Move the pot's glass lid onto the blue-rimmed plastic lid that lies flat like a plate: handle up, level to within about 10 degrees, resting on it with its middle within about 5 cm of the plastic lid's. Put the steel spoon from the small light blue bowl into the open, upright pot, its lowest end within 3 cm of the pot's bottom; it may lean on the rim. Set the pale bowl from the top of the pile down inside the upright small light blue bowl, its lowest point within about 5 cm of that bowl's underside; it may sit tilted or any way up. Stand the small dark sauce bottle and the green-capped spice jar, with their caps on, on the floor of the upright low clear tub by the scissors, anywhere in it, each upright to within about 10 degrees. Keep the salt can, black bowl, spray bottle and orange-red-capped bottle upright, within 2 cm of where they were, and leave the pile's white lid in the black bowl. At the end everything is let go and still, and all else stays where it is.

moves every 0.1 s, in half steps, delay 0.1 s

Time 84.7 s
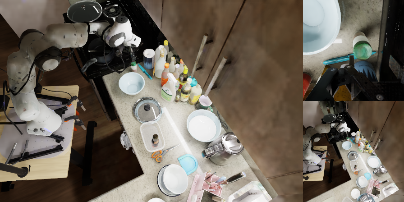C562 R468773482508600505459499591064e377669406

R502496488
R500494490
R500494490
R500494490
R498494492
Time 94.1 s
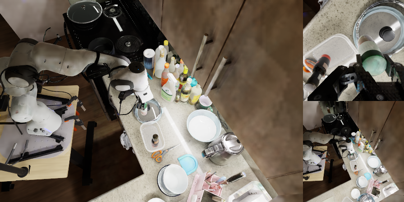C562 R493762378507600493531504595042e374660380

R548518428506512492490
R548518432506512494490
R544512456506508494490
R542512464506506494490
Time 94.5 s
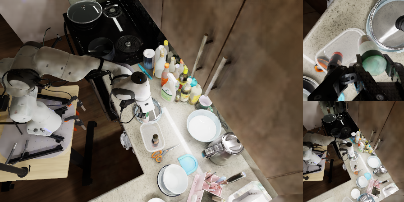C562 R495764368506600493537504593042e377662378

R540512470504506492490
R536508478504504492490
R534508478504504492490
R534508480506504494490
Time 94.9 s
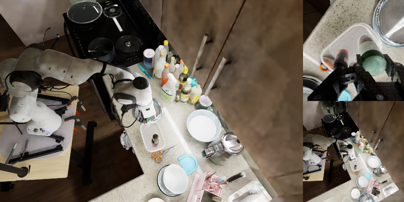C562 R497766362506600493540504592042e380663377

R534508482506504492490
R532508484504504494490
R532508484504502494490
R532506488504502492490
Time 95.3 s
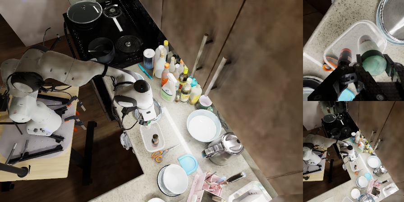C562 R498767359506600493542504591042e381664377

R532506486504502492490
R530506486504504492490
R530504490504502492490
R528504494506502492490
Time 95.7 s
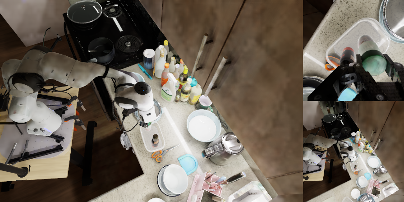C562 R499768357506600493543504590042e382665376

R528502500506500492490
R528500502504500492490
R528500502504500492490
R528500502504498492490
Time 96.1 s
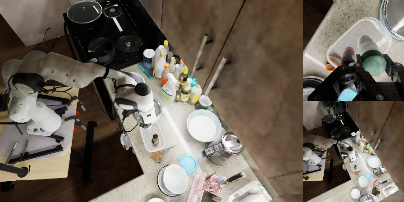C562 R499768356507600493544503590042e382665376

R522502502504498494490
R514502500
R508502498
hold
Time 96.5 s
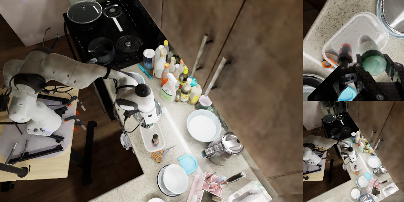C562 R502768357509599495544501590042e383666376

hold
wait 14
R498518502
R498538502
R498558502
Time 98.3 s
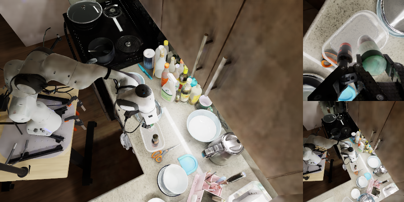C562 R502769356509599495543501590042e384667376

R500572502
R500560502
R502554504
R502544504
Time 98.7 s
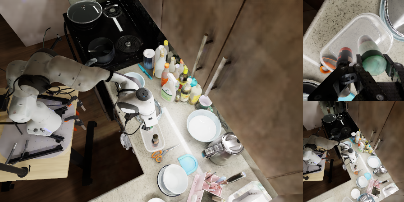C562 R502777356508599495544501590042e386668376

R502532504
R500532502
R500530502
R500528502
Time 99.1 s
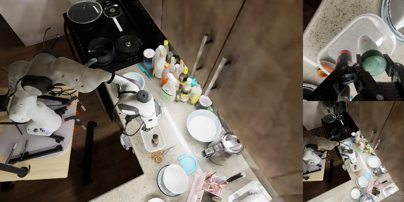C562 R502782356509599495544501590042e388670376

R500526502
R500526504
R500524504
R500524504
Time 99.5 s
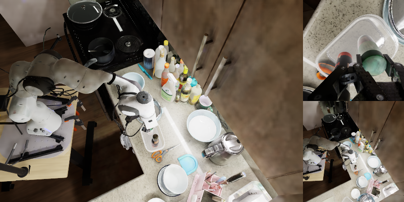C562 R502784356509599495544501590042e389671376

R500524502
R500520502
R500514502
R500510502
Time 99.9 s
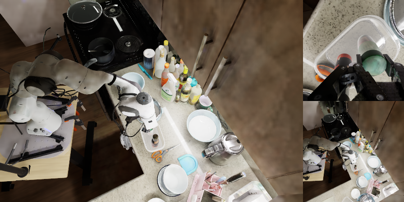C562 R502786356508599494544501590042e390671376

R500508502
R500506502
R500508502
R500506502
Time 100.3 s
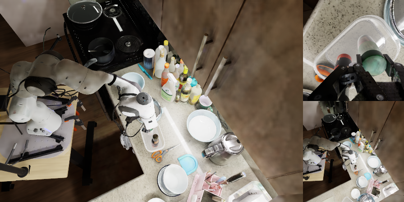C562 R502787357509599495543501590042e390671376

R500506500
hold
hold
hold
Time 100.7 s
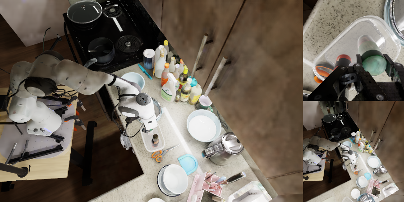C562 R502788357509599495543501590042e390671376

hold
hold
R500498502500500500524
R500498500500500500524
R500498500500500500524
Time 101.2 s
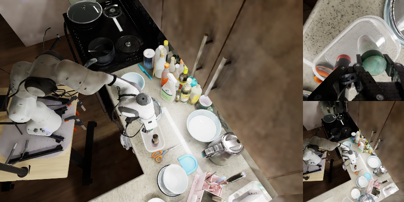C562 R502788357510599495543500590049e390672376

R498498500500500502517
R496476502500500502508
R494454502
R492422504498504500500
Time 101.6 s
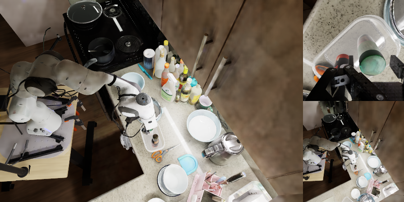C562 R503786357510599495543500590066e389671376

R486398504496508500500
R484394494492520500500
R484400482486532498500
R490424454482538498500
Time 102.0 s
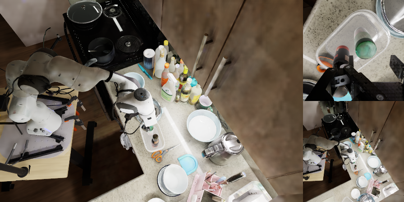C562 R504773357514599494549499587066e385667376

R496444432482538498500
R502464414484534500500
R508472404484530500500
R514476402484528500500
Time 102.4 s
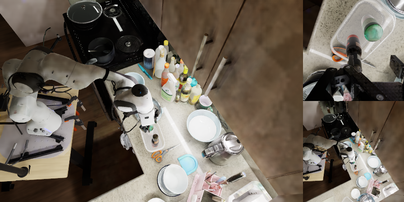C562 R505765347516598487562501579066e382665376

R520480402484526502500
R524486400484526502500
R526490398484528502500
R528490396484530500500
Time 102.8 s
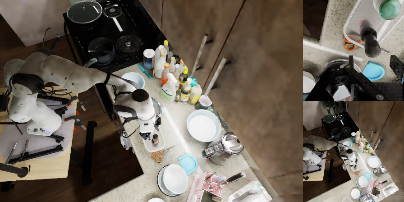C562 R507762334517597481570502571066e384667374

R528490396484530500500
R530490396484530500500
R530490398482530500500
R530492398482530500500
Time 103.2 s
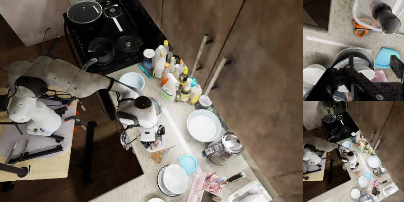C562 R511761320517595475579502562066e389670372

R530494398482530500500
R530498398482532500500
R530502396482532500500
R530506402482532500500
